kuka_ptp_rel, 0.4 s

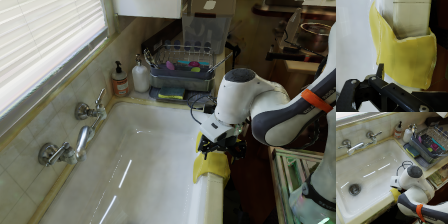R joints 11 -23 -22 -168 -15 148 -89, 324 -42 217, 0 0 -100, -100 -3 0, 89. Camera 391 433 828, 18 -73 -66, -97 -24 0

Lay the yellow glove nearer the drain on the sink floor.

PTP_REL {A1 0.61, A2 2.55, A3 -0.70, A4 -0.21, A5 0.24, A6 2.75, A7 -0.32}
GRIP(88.4)
